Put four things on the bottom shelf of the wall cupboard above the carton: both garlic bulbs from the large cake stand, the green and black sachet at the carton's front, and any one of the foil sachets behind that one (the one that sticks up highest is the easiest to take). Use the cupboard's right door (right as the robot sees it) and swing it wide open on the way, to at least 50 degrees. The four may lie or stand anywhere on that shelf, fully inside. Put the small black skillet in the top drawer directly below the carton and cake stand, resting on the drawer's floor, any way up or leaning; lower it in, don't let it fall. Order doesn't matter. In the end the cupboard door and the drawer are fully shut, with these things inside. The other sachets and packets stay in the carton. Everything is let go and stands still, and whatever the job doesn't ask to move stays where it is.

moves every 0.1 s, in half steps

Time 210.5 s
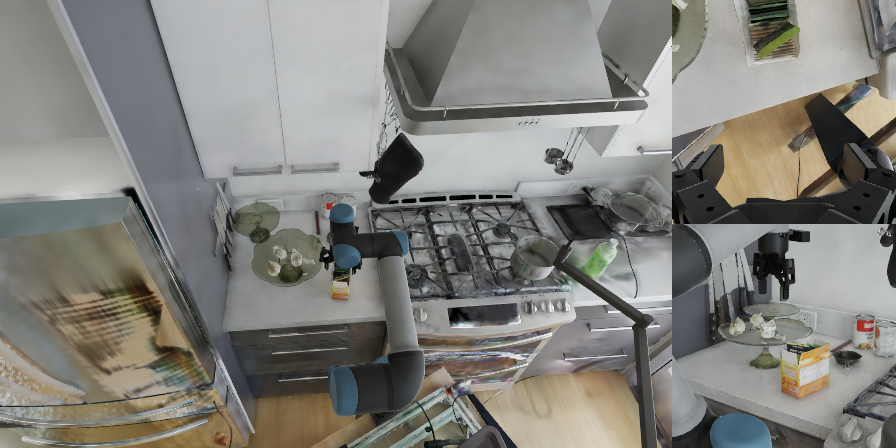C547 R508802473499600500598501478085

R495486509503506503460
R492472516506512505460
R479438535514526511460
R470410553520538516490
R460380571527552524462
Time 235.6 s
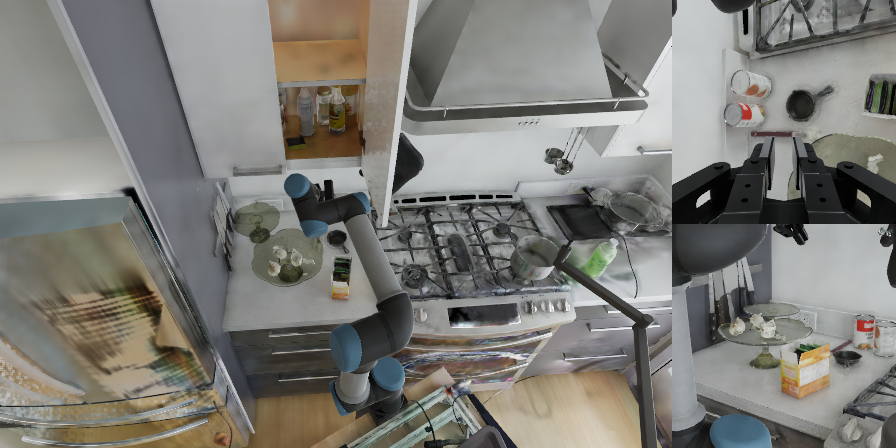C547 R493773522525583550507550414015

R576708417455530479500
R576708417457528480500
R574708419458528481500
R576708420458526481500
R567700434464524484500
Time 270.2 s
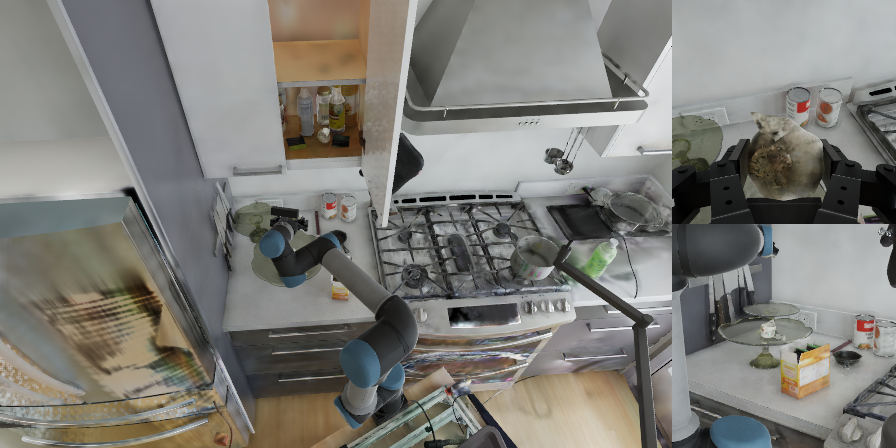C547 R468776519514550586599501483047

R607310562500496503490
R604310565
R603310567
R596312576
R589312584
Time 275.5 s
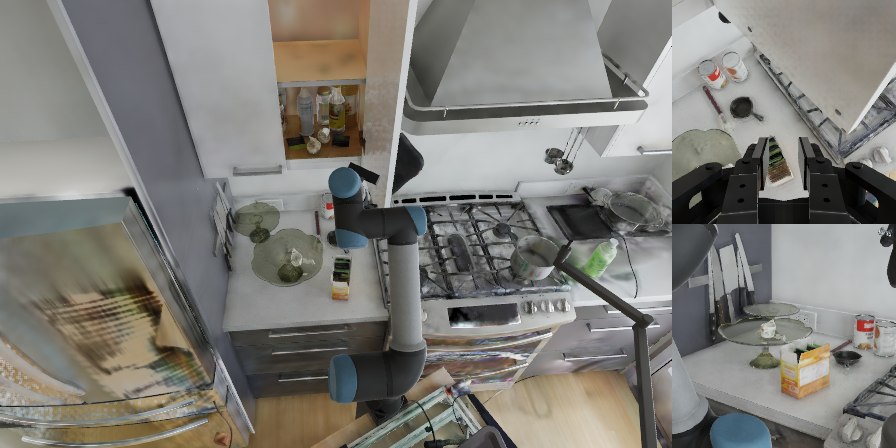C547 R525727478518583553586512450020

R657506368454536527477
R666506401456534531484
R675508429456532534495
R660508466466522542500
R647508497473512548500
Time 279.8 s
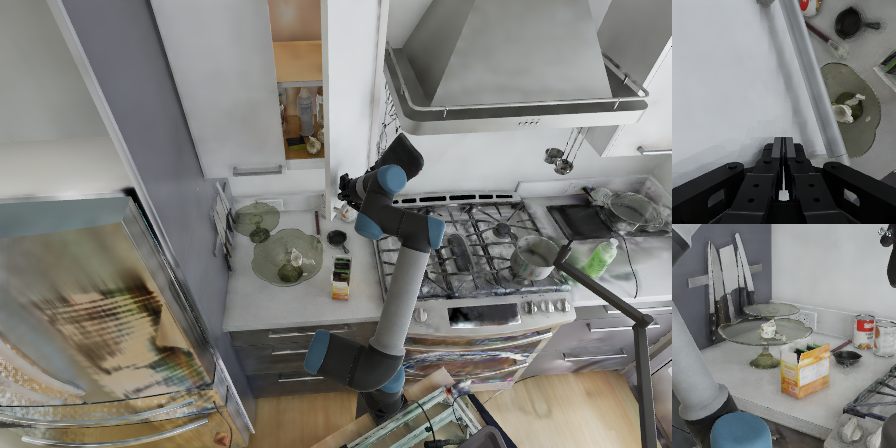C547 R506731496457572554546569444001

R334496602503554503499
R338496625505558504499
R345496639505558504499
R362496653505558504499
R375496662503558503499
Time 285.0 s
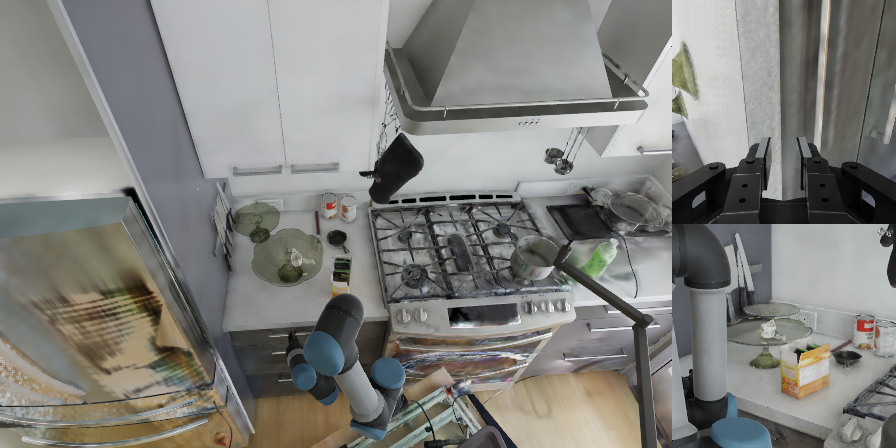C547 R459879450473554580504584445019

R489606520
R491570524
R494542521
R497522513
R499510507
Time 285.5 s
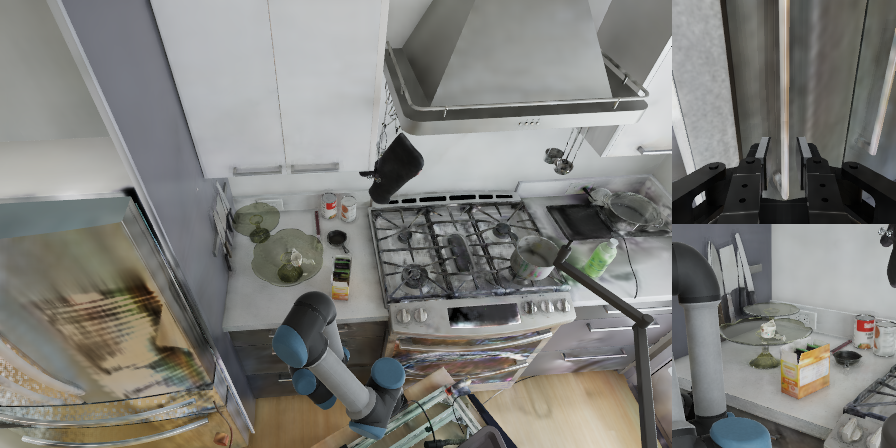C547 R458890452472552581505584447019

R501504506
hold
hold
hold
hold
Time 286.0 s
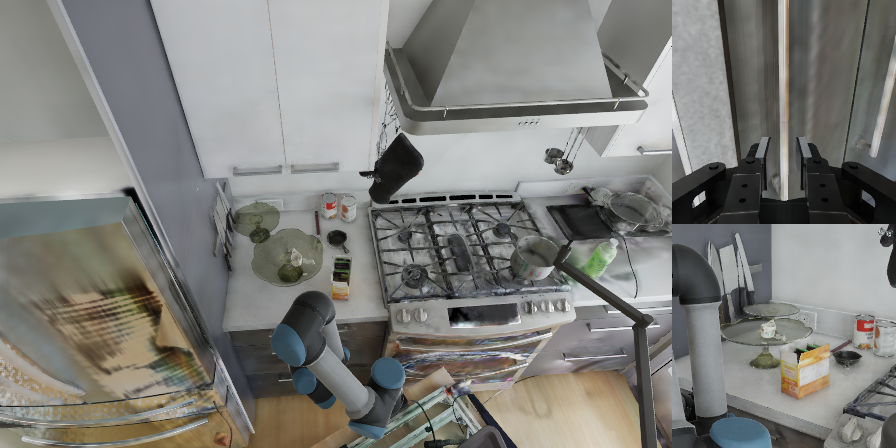C547 R458890453472552581505585447019

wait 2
R494510513507500501500
R490520528514500501500
R484528541517500501500
R482534550517502501500
R484534551514502501500
R485532550510502500500
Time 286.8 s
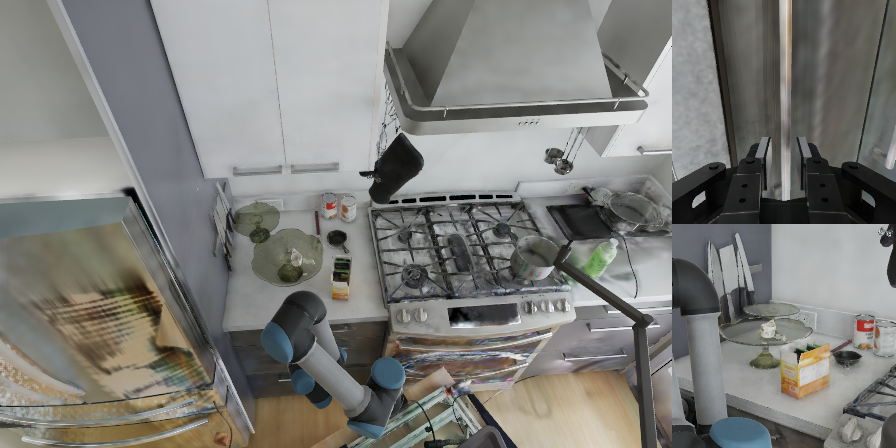C547 R455894458472546584504588453019

R490524538
R494516526
R496510515500500500481
R499506507500500500481
R499504504500500500481
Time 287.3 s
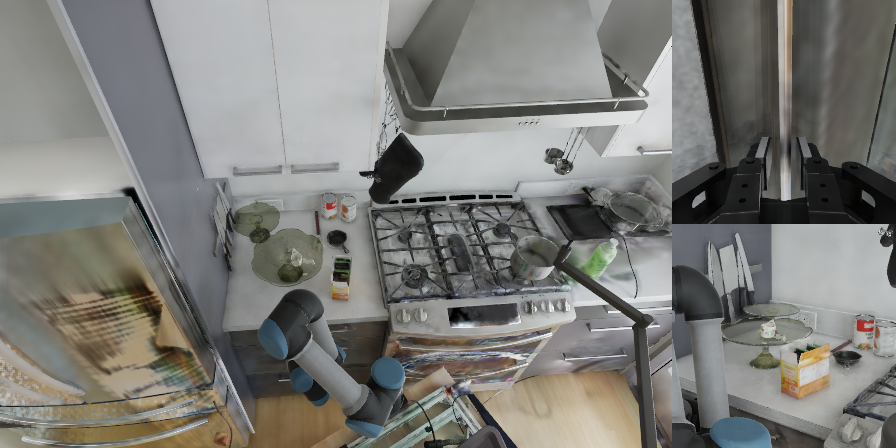C547 R454896462472545585504589455015

hold
R499502502500500500490
R500500500500500500492
R500500500500500500492
R500500500500500500492
hold
R500500490
R502500481
R504500467497500500492
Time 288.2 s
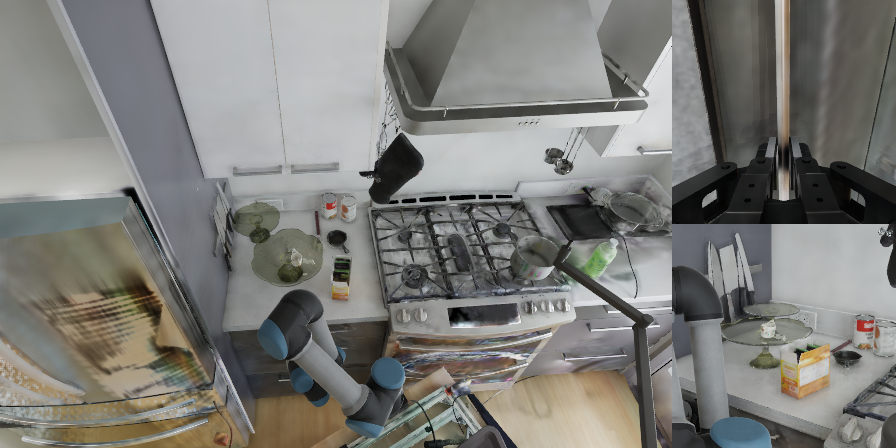C547 R454896461472545585504589455008

R506502455493500499492
R507502425483500499492
R508502398476500498492
R511502370466500498492
R514502351461500497492
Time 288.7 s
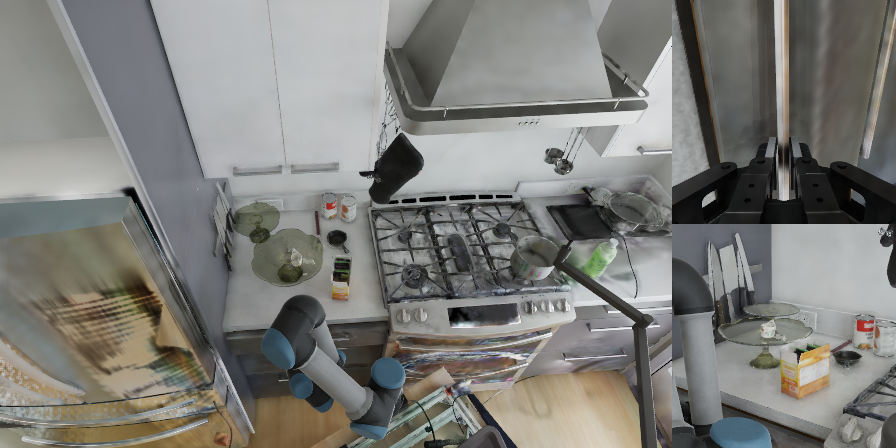C547 R455896450473552581504584447008

R514504338456498497492
R515504331453498498492
R514504328451498496492
R514504328449498497491
R513504345454498496491
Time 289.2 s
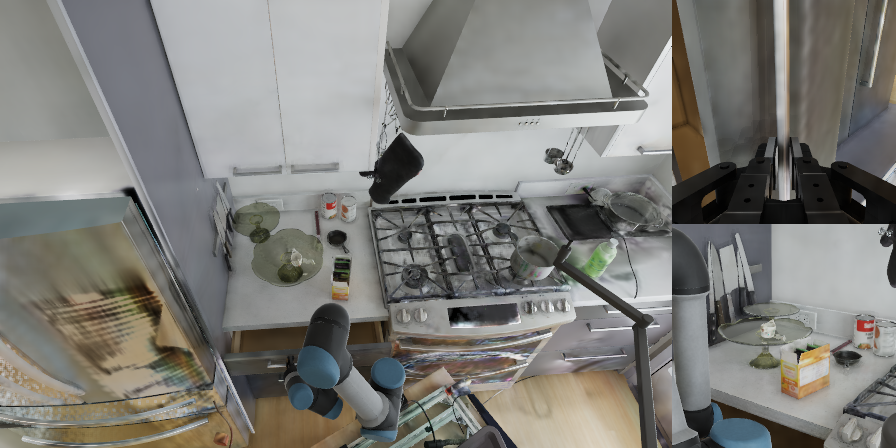C547 R457897427474570566506570428009

R511504364458498497491
R507502403470500499491
R506502435480500499491
R502502463487500500517
R501500480493500499516
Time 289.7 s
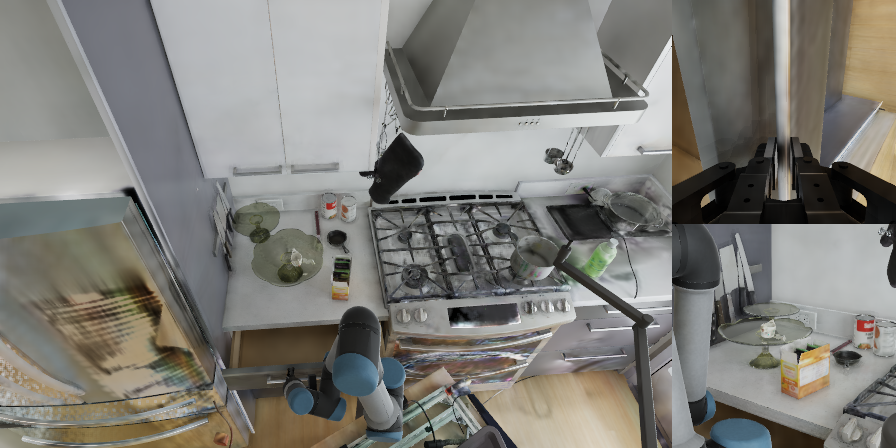C547 R459897413475579555506558419010

R500500487497500500516
R501500493497500500516
R499500494500500500512
hold
hold
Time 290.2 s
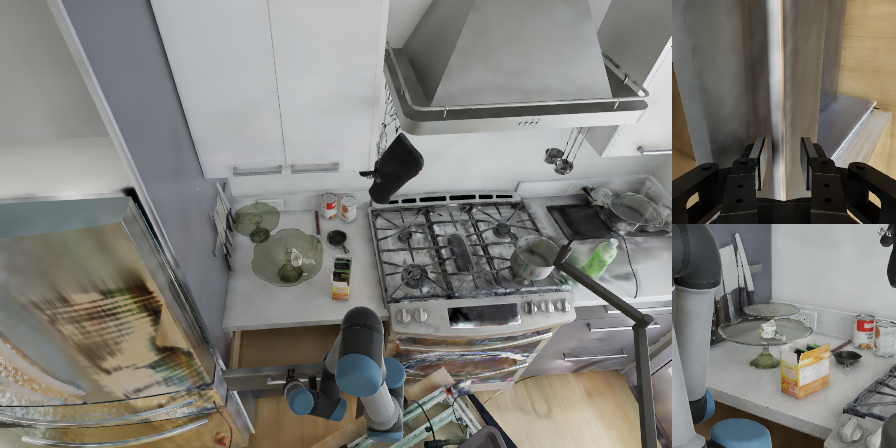C547 R459897412475580554506557418026

hold
hold
hold
hold
hold
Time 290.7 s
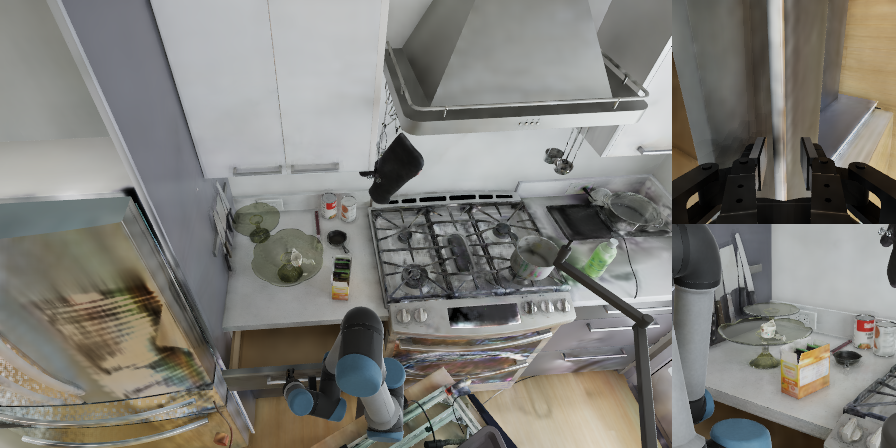C547 R459897412475580555506558419026

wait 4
R507482488
R512464476
R518446466
R521434458
R524418481498498496500
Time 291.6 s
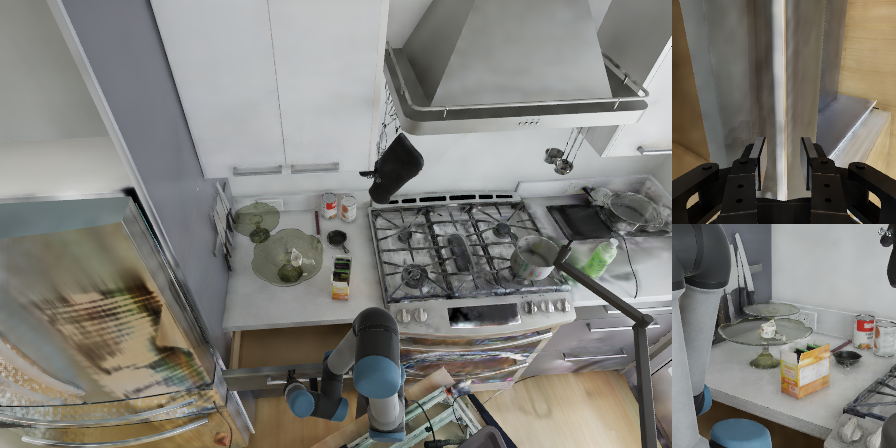C547 R460892409475580555507558419026

R525406505496498492500
R528384548495496488500
R530366584492494481500
R531354616491494477500
R533346636490494474500
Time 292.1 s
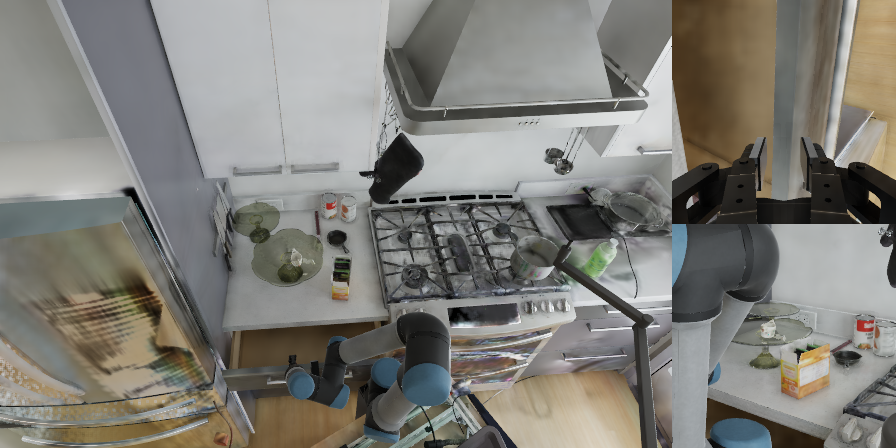C547 R464874417481583552513555417026

R536350651489492473500
R537354663488492470500
R538366671485490467500
R539374679484488466500
R538388687479486465500
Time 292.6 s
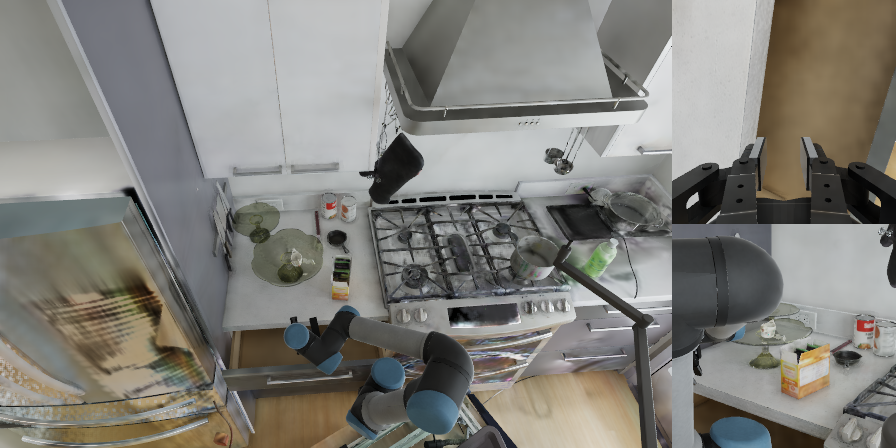C547 R469853442493589546525546415026

R539398692478484464500
R539410698476482463500
R540420704475482461500
R540430706473482460500
R539438708473480460500
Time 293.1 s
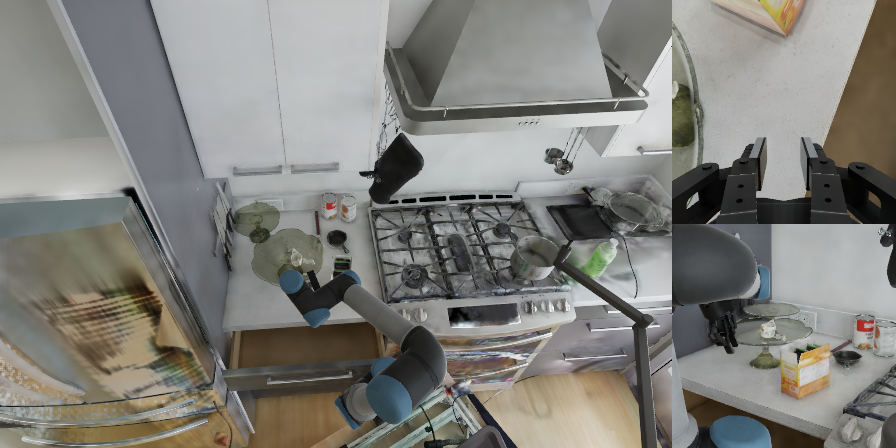C547 R474840472508593535541529413026

R539446711472480459500
R538452712470480457500
R538458715469478459500
R537464717469478459500
R537470717468478461500
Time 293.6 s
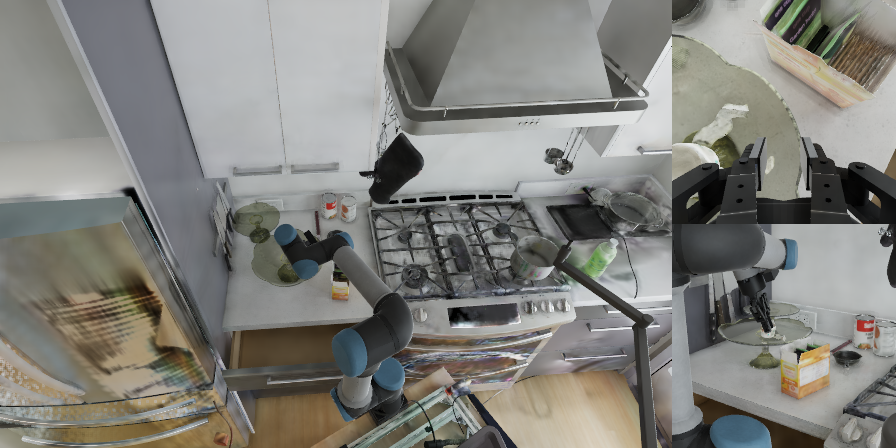C547 R479832504525594522554506416026

R536476718468478461500
R533486718468478463500
R530494719467478465500
R526508718467476468500
R521520717466476472500
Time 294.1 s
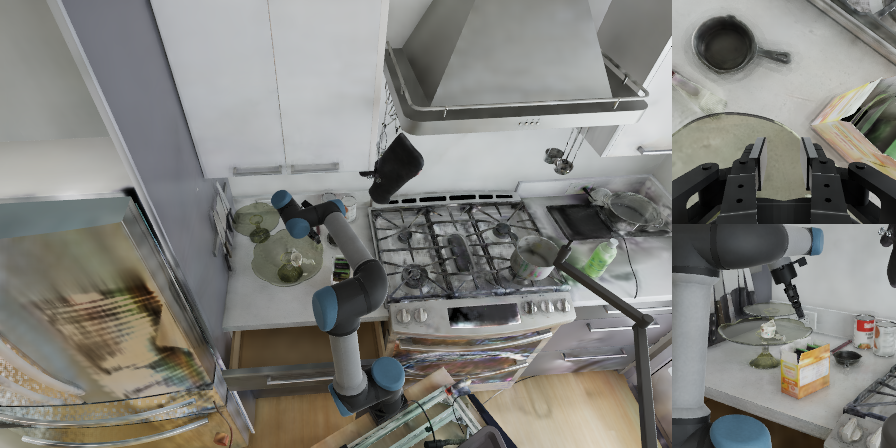C547 R483830537541591511562481424026

R515546712465476479500
R509566707464478484500
R507590697465478489500
R506608686464480494500
R513612651471484497500
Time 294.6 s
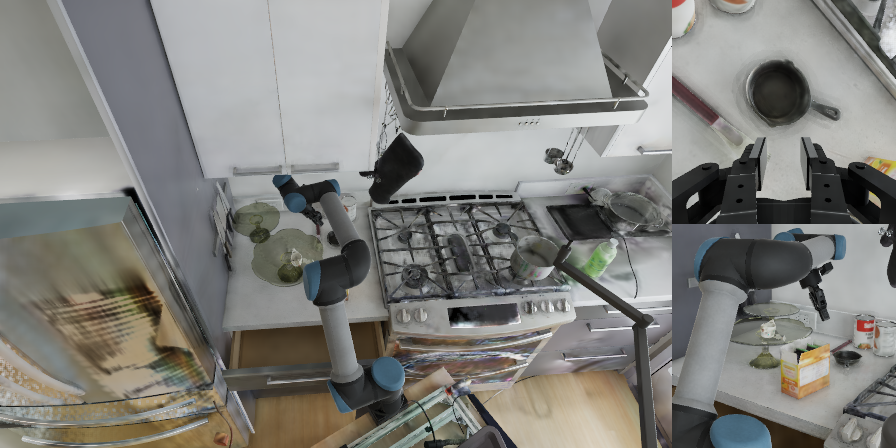C547 R484840568548588500568463437026

R520612617476486498500
R527604574484492500500
R534594541490494500500
R528568520494498501500
R519546508
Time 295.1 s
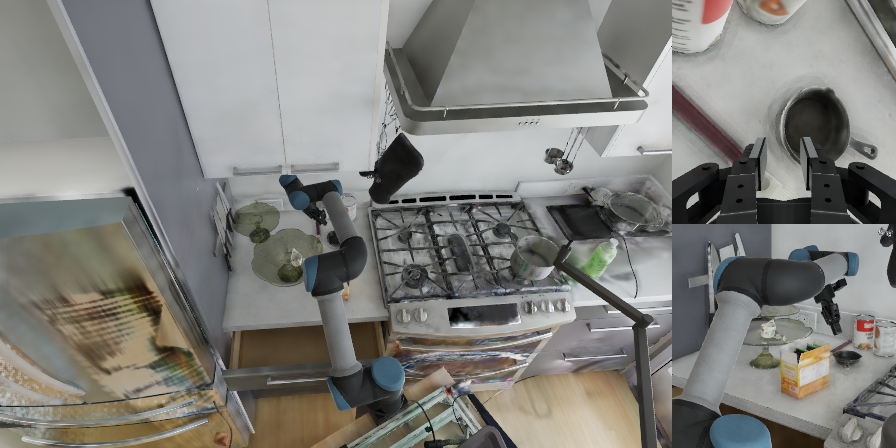C547 R488854580548588496571458443026

R512528502
R506516499
R504510498
R503508497
R501504498
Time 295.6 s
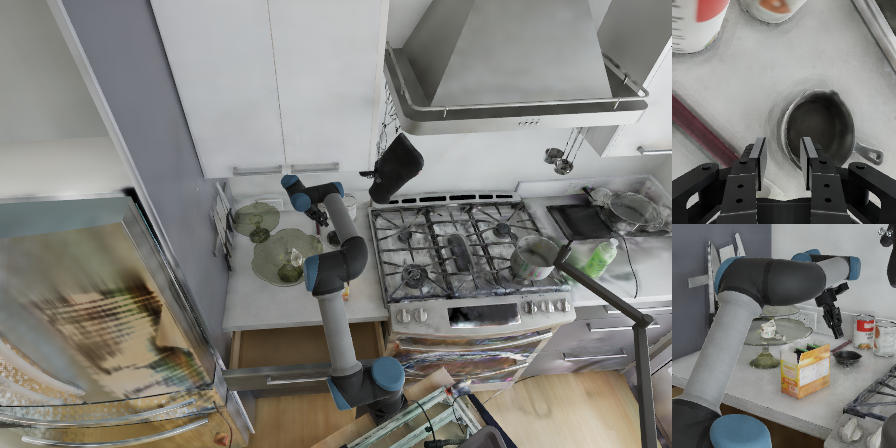C547 R489857580548588495571458444026

hold
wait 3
R510514498500502500500
R519532495500506500500
R528546494500508500500
R532552493501508498500
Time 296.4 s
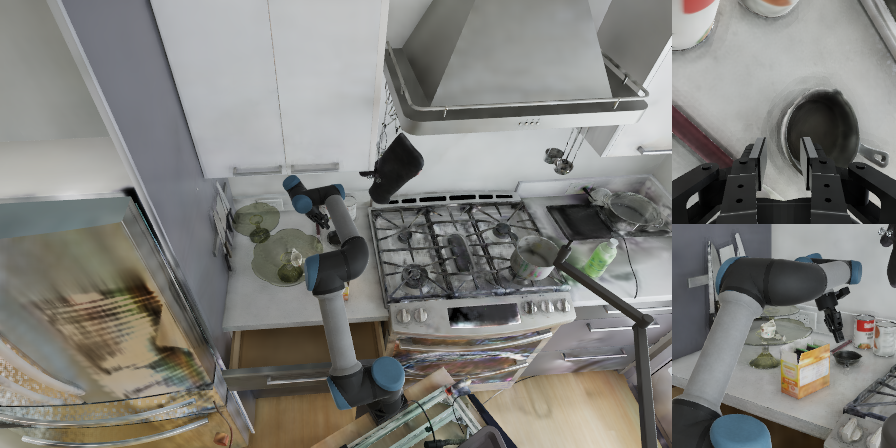C547 R491861579548587493570457443026

R531548494503508500500
R529544496
R527540496
R527536496
R520524498
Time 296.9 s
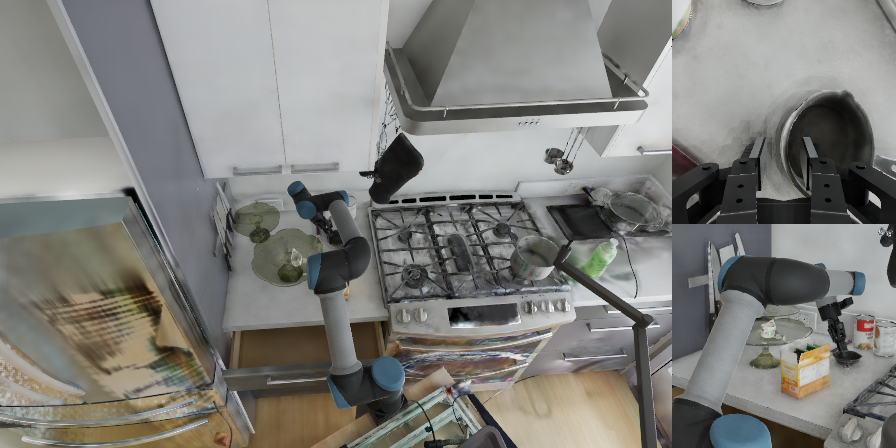C547 R495869579548587492568457441026

R514512499
R508502499500500500474
R506498499500500500474
R506498499500500500474
R506498499
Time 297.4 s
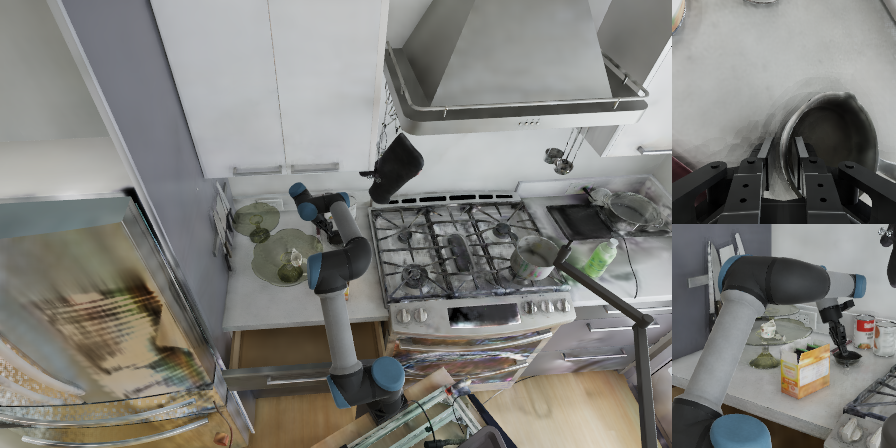C547 R496871579548588492568458441012

R504498501500500500485
R503496500500500500491
R503496500500500500491
R501496498500500500491
R500498500
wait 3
R500482500
R500468500
R500442500
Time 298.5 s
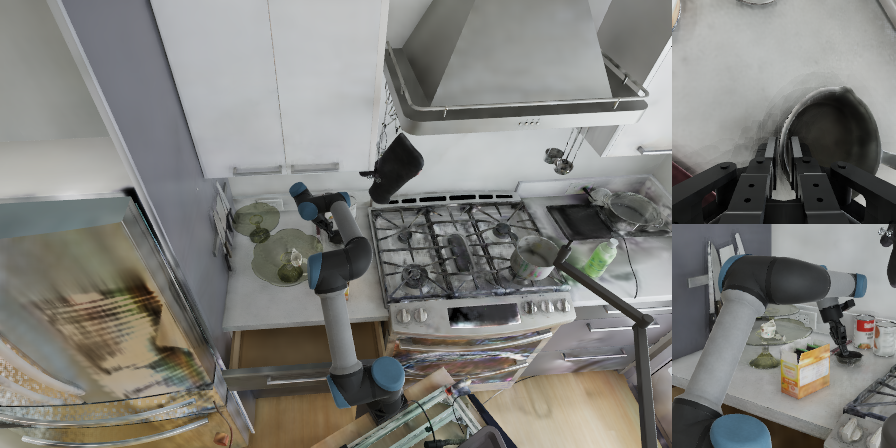C547 R497869578548587492568457441009

R499420502
R499410502
R497408503
R497428503
R497450503
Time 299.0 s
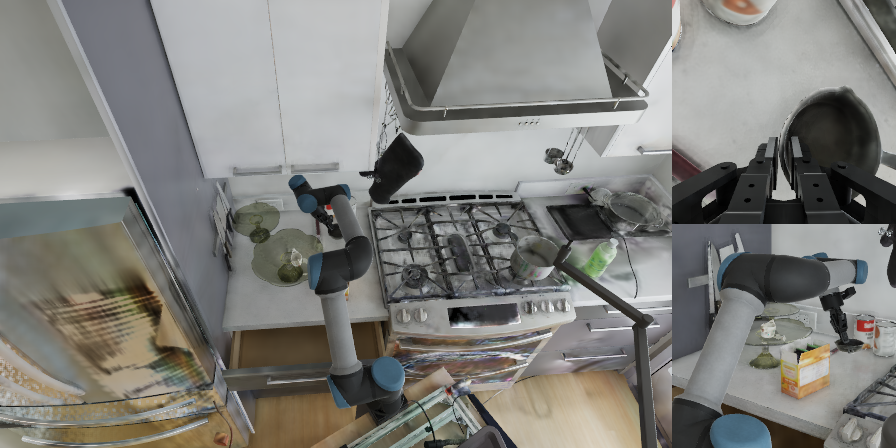C547 R497858578548587492568457441009

R497470503
R497482503
R499490502
R499496502
hold
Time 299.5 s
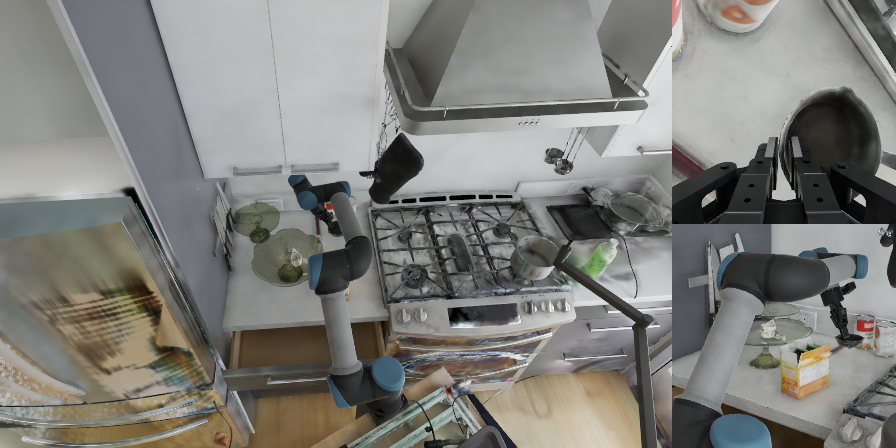C547 R497855578548588492568457441009

hold
R500504500
R500504500
R500504500
R500504500
R500504500
R501504498
hold
R498490483498496496491
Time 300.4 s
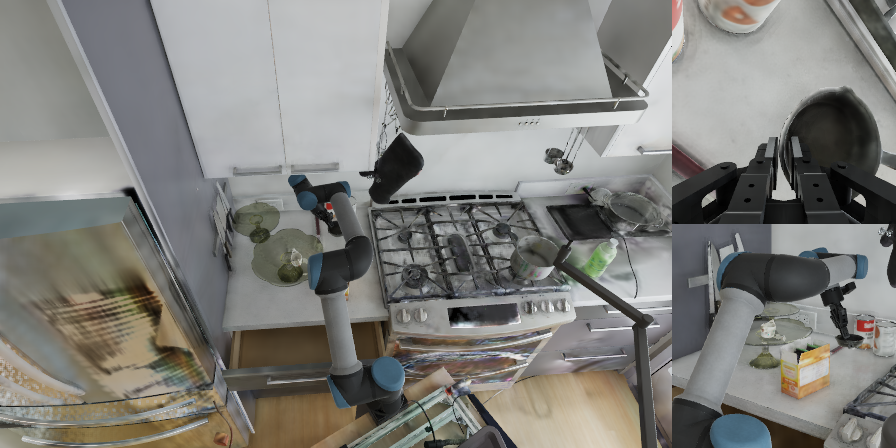C547 R497855579548588492568458440009

R495474468498492493491
R491440436496484483491
R486410406493476476491
R482384377491468470491
R480368357489464466491
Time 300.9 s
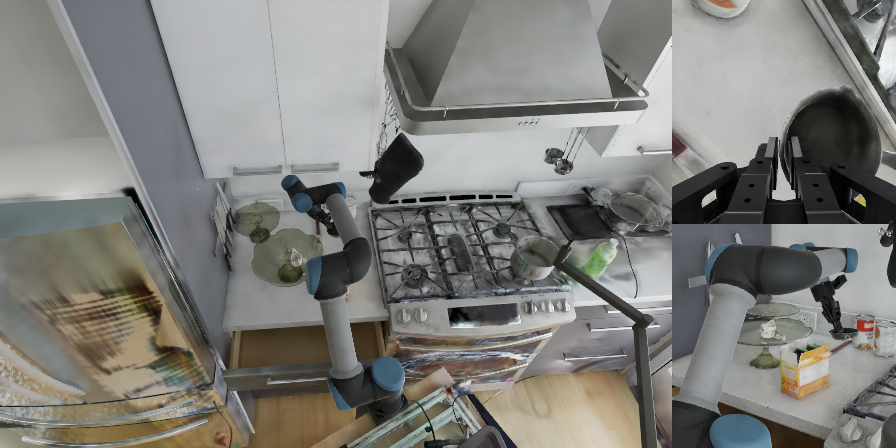C547 R495846568556583495569450448009

R478370334491464467491
R477380320491464467491
R476402305494470472491
R478424293496474476491
R480450285498480483491
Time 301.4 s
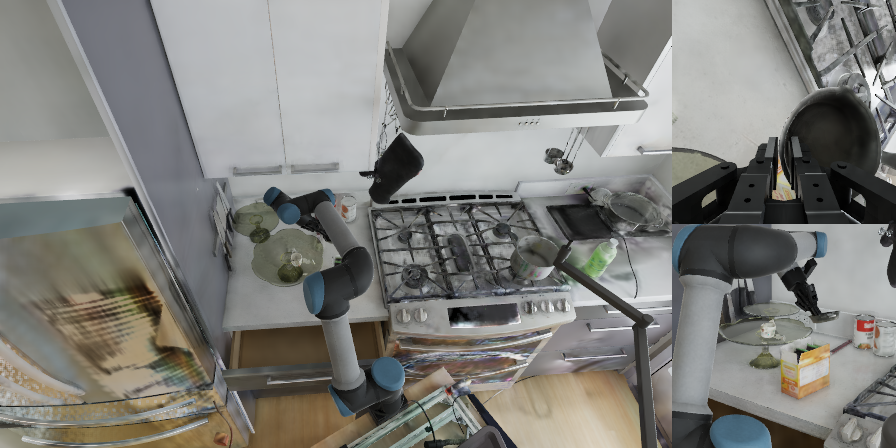C547 R491830541568573502568437462009

R480470279500484487491
R481490277501488493491
R482504276501490496491
R482516276501494498491
R482526276502496501491
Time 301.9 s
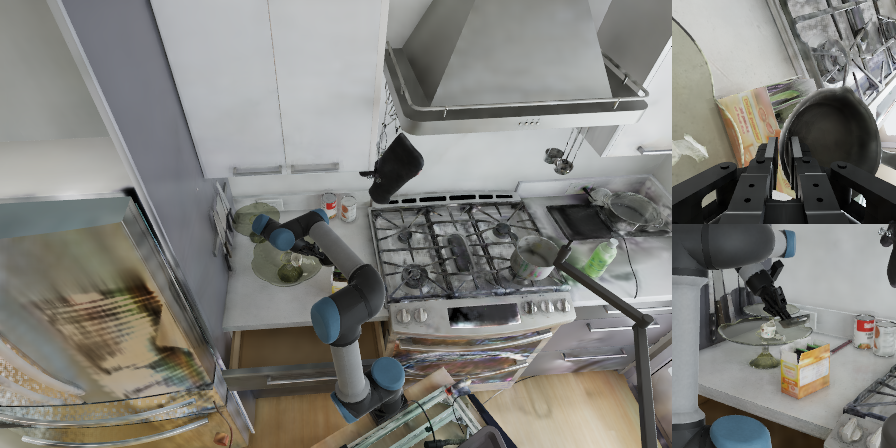C547 R488828508571570507568435466009

R482536276503498503491
R481544277503498505491
R481554280505496507491
R480562282504494508491
R478576288504490511491
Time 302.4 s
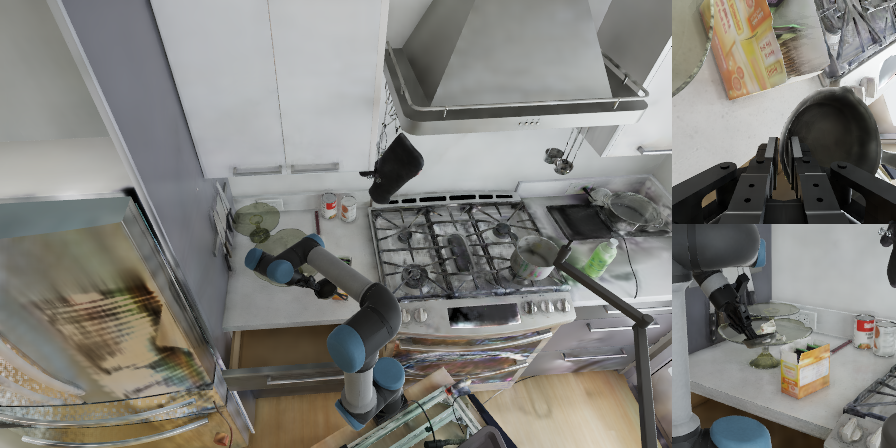C547 R485835474569572510570437466009

R475588294501486514491
R472610319499478517491
R468628344498472522491
R467648395495462525491
R464664440493454528491
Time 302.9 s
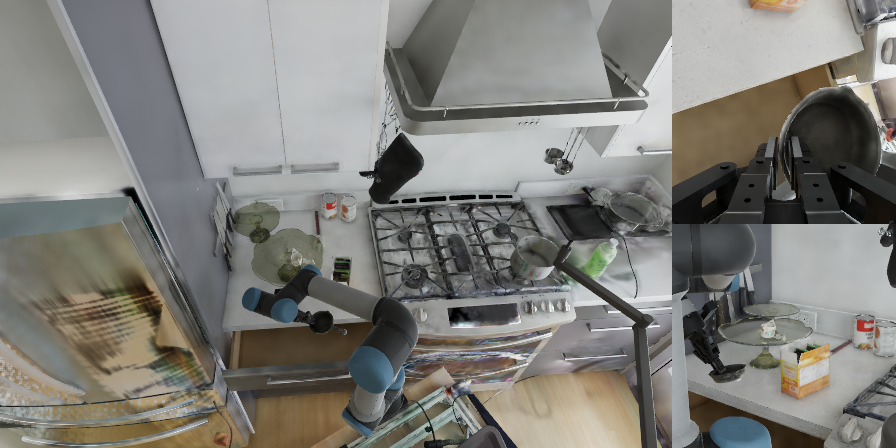C547 R480852449560578517579444475009

R465680476490450528491
R466692501490448528491
R472692508491456524491
R477690512493462518491
R485684509495474512491
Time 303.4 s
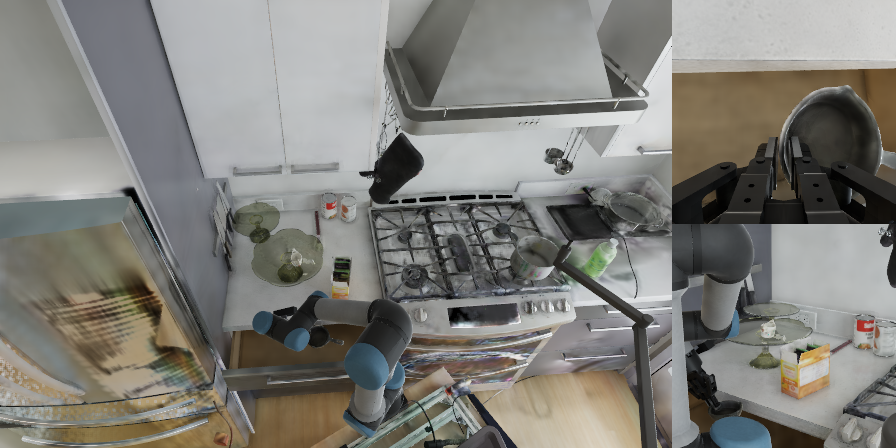C547 R475880448544586526589455498009

R492682506496484507491
R497666503499492504491
R500652500
R503620500
R503594500
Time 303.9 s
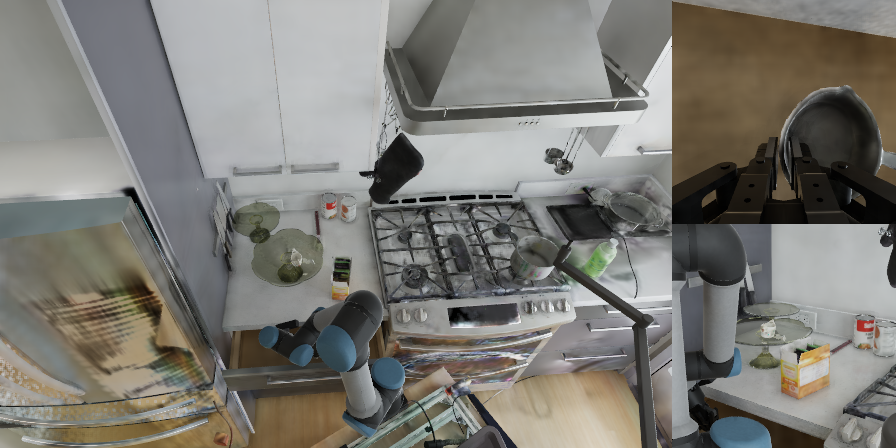C547 R474904449540587528591458503009

R503574500
R502562501
R502556501
R502554501
R500540500
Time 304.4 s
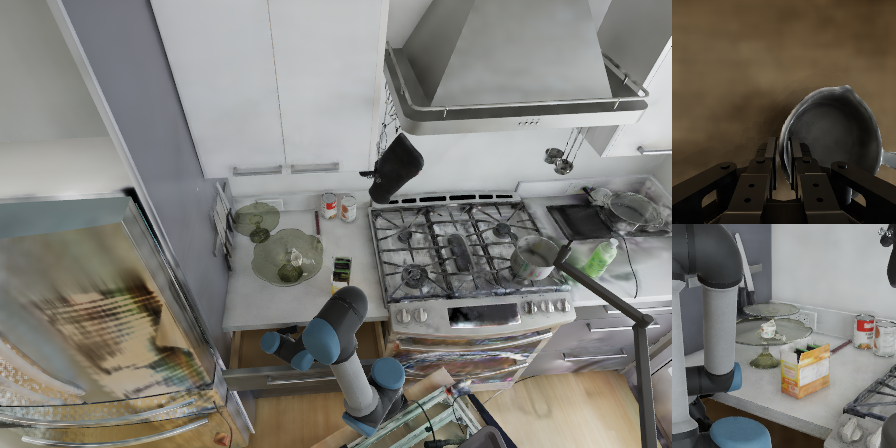C547 R474913449540587528591458503009

R500528500
R500516500498500499515
R502510501498500499515
R502506501498500499515
R500504500500500500515
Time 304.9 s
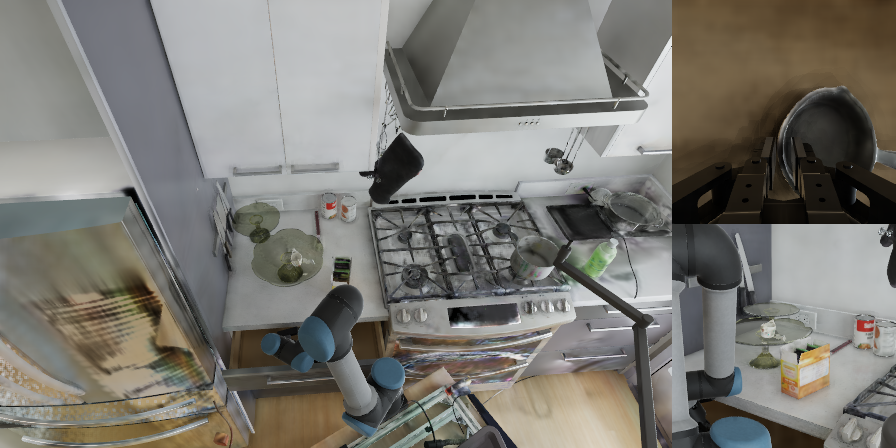C547 R475916449540587528590458503019

R500502500500500500510
hold
hold
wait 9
R493480496
R486462491
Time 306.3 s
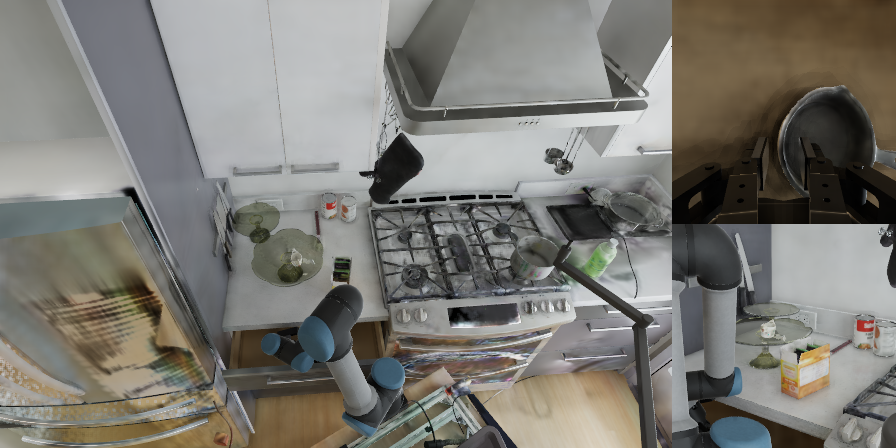C547 R475916449540587528590457503024

R485436490
R485416490
R488378493
R491346495
R491330480501498506476
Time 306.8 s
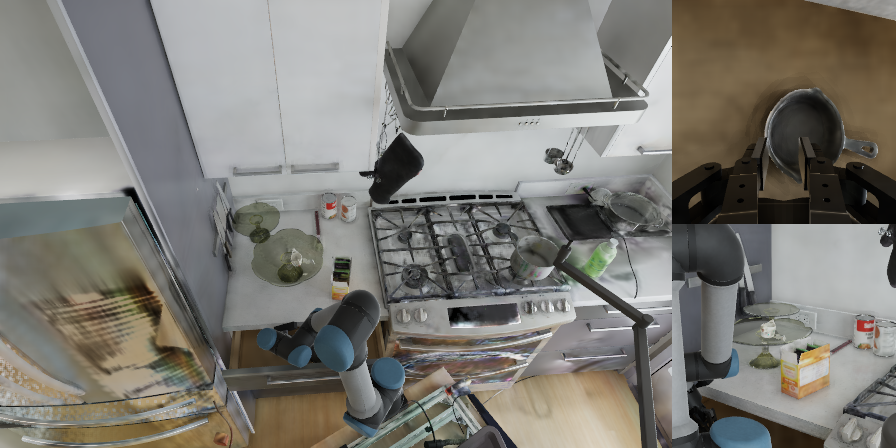C547 R473901447540587527590457503024

R490322461504496511476
R485340418508494522476
R480360380510492532490
R473398341514490543487
R469430314516488550500
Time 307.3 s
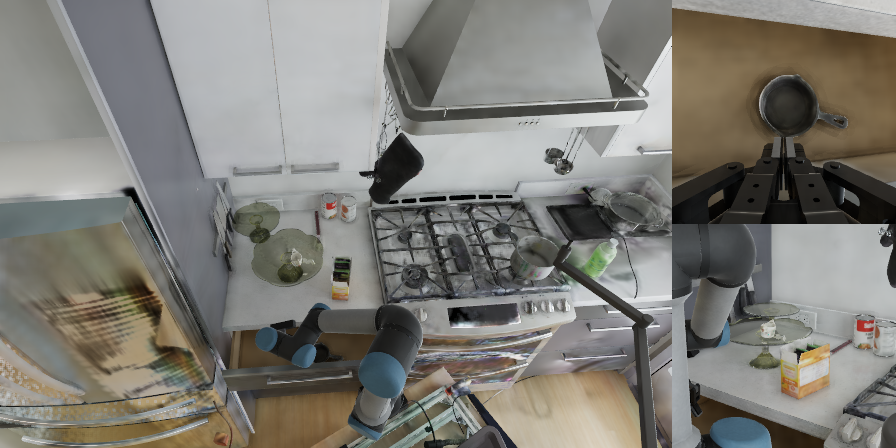C547 R470879434528590533595469504001

R465476306518488551500
R461514308518488551500
R458560334517490545499
R456596358517494540499
R462612407514496530499
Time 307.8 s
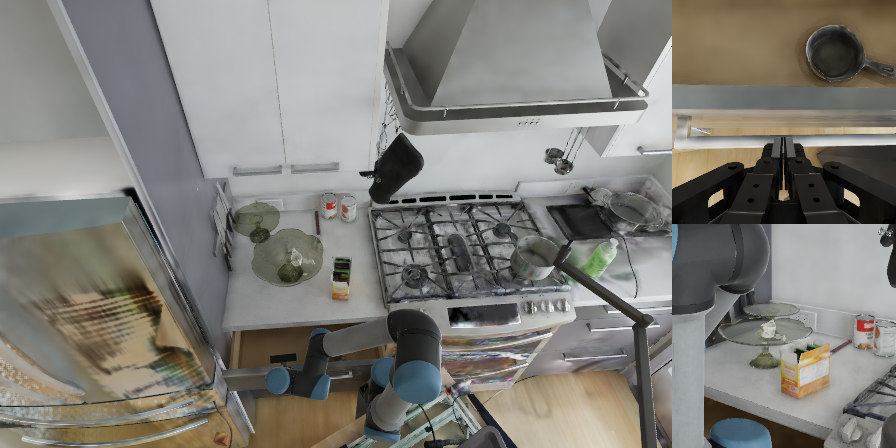C547 R463882408504591542599492508001

R467618449513498521499
R478606489510500513499
R483594517506500508499
R492566522505500504499
R496544520
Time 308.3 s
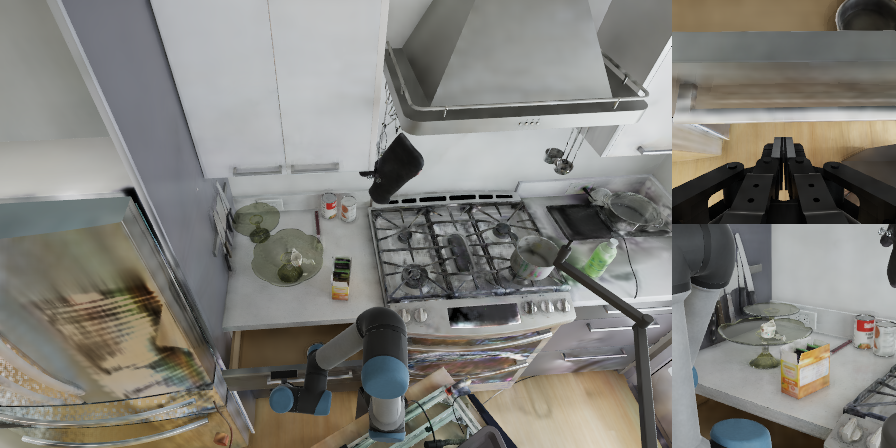C547 R459896405496589546600500508001

R500526513
R501514508
R502508504
R502504504
R503504503
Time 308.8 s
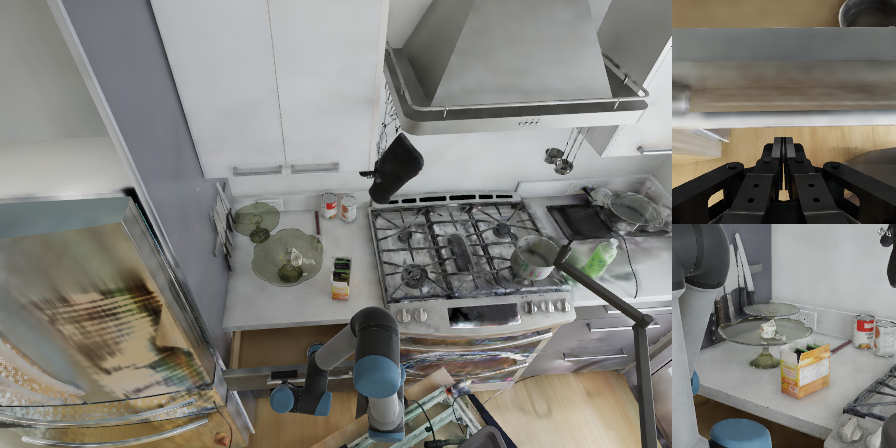C547 R459899406496588547600500508001

hold
hold
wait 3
R498498509
R498498519
R496498527
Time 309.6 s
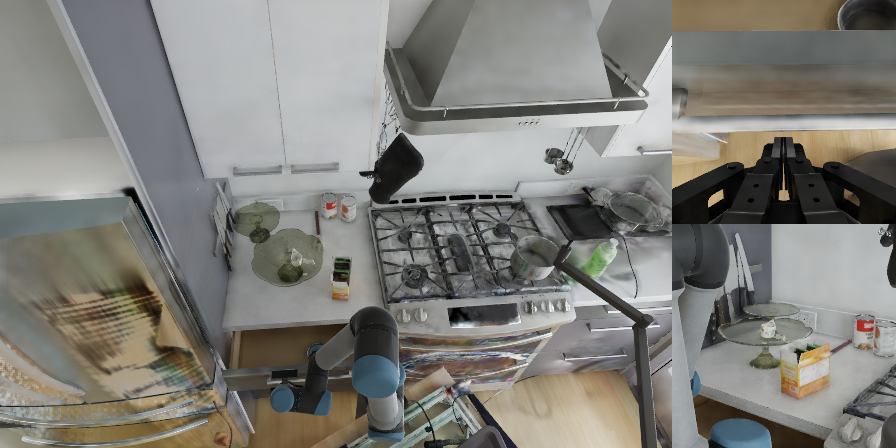C547 R460899407497588547600500508001

R496498533
R496500536
R495500537
R495500547
R494500557
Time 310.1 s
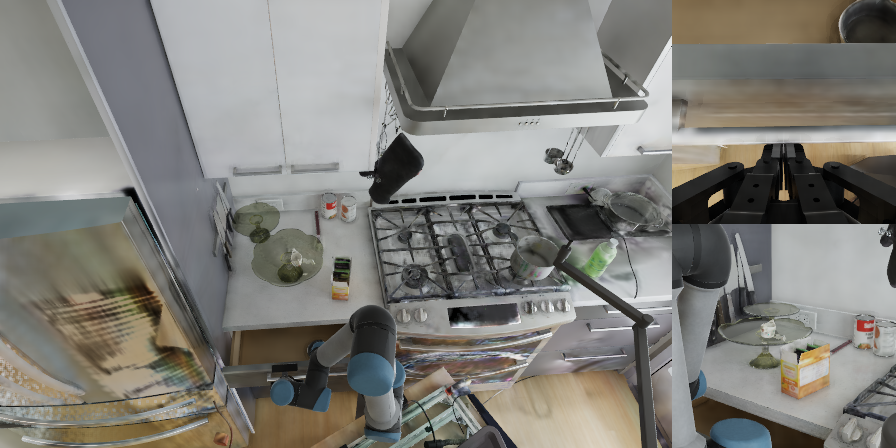C547 R459899413496588547600500508001

R492500589
R490500616
R488500640
R487500658
R487500655
